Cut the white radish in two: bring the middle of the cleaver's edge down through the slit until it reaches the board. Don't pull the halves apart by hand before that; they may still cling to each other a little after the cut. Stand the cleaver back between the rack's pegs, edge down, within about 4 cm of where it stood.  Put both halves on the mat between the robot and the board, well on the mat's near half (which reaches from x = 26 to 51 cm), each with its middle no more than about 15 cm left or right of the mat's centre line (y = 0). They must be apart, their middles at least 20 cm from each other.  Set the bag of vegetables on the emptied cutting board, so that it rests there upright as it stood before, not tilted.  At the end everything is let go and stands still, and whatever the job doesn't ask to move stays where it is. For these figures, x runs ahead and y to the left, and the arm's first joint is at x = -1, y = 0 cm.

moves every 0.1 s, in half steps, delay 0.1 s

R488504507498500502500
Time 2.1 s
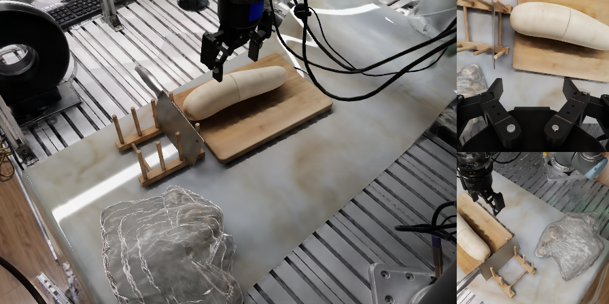C553 R508629387499600501426500432086

R455516522490502506500
R412532544480504511500
R379552563471508515500
R361572572467510517500
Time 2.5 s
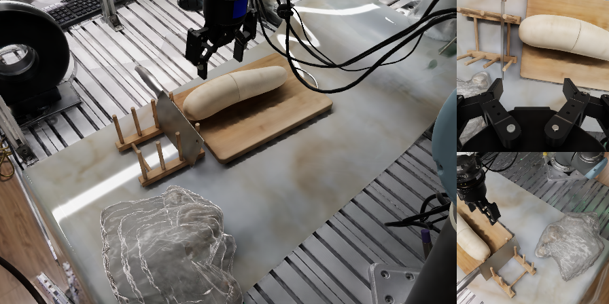C553 R494634394493599490425488434086

R359584570465512518500
R369586562467510517500
R396576548473510513500
R433552531482506509500
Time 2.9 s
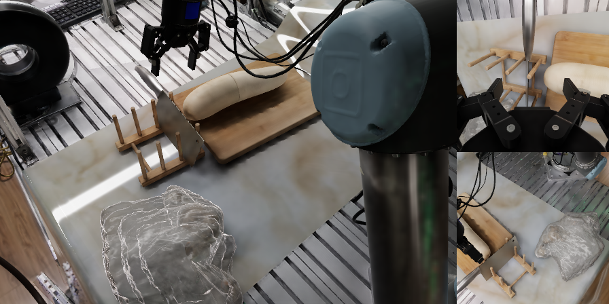C553 R472647404482595473424469443086

R473524515492504504500
R492506504
R500500502
R500496502
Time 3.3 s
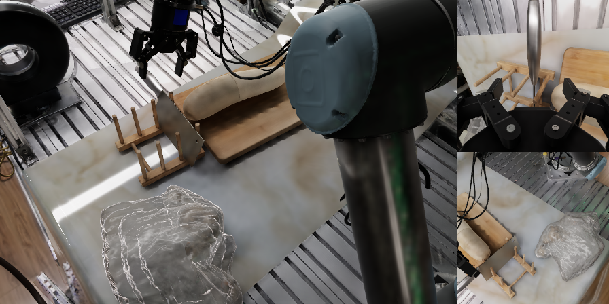C553 R467652407479592468423464447086

R500496502
R500496502
R500496502
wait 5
R498512496500500500460
R496522492500500500460
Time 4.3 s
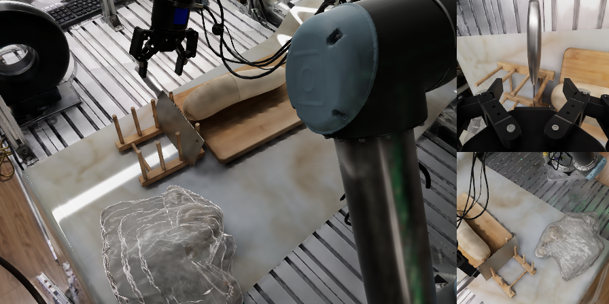C553 R467652407479592468423464447086

R496526490500500500460
R493526488500500500469
R491528488500500500485
R491532486500498500494
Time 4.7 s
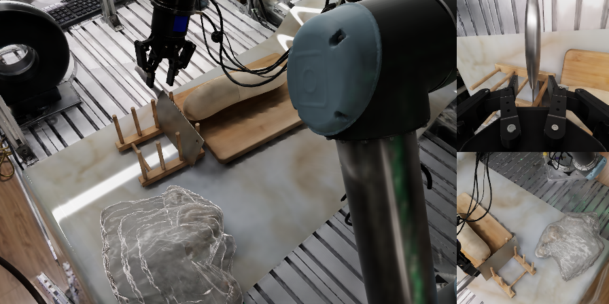C553 R466656406478592468423464447043

R494524490
R494524490
R493526488
R493526488
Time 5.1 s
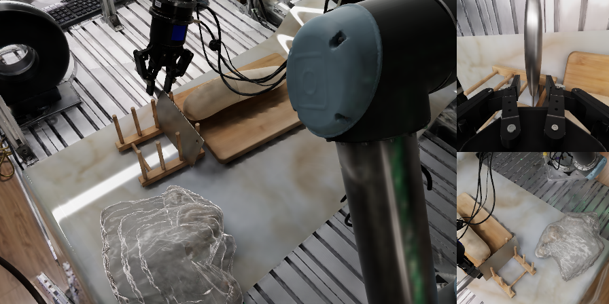C553 R465661404478592468424464446039

R496516492
R498506496
R498506496
R498504496500500498460
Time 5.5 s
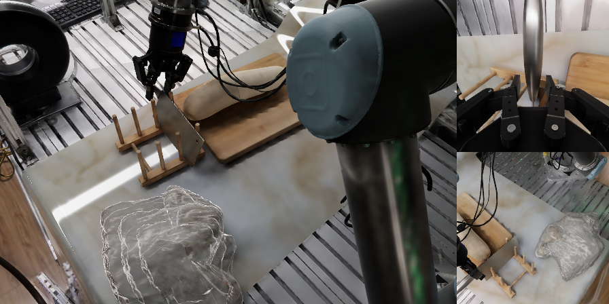C553 R464663403478592468424464446039

R498502496500500498460
R498504498500500500460
R500504500500500500476
R500504500500500500483
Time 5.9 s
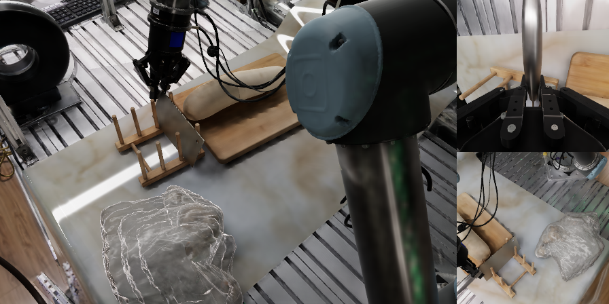C553 R464663403479592468424464446017

R502502500500500498483
R502500500500500500483
hold
hold
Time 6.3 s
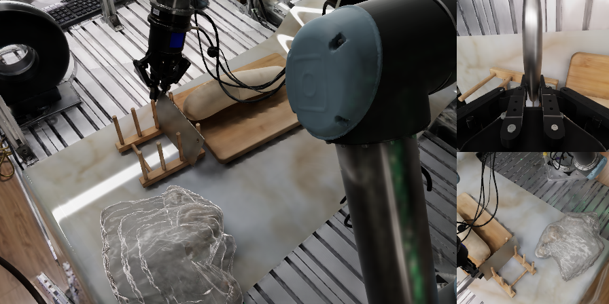C553 R464663403479592468424464446017

hold
hold
R500490498504502494490
R500482498506502490490
R498452498513502483490
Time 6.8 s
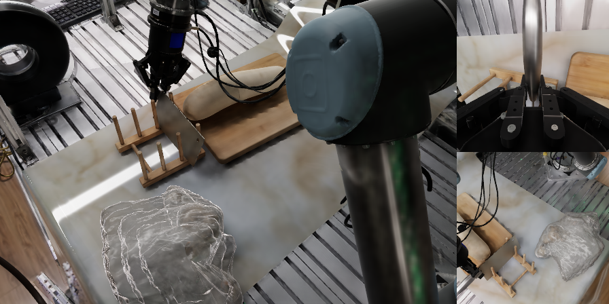C553 R464663403480593469423466446017

R494430500519500481490
R494406498523502481490
R494394500523502485490
R496390500523502487490
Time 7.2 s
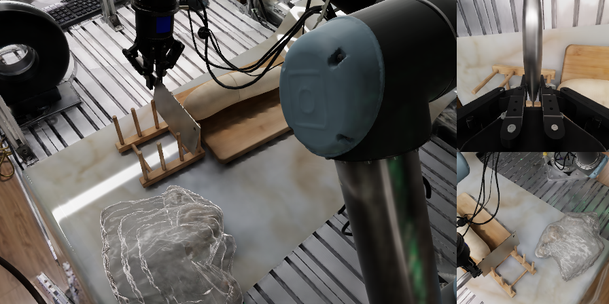C553 R464650403491598480419481444017

R494394500523500487490
R496416498518500491490
R496436498514500493490
R498470498506502498490
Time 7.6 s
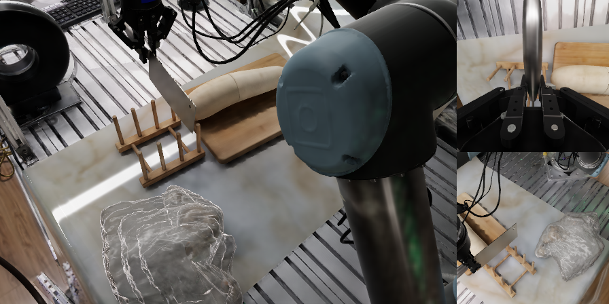C553 R463633403498600493418494443017

R496484500
hold
hold
hold
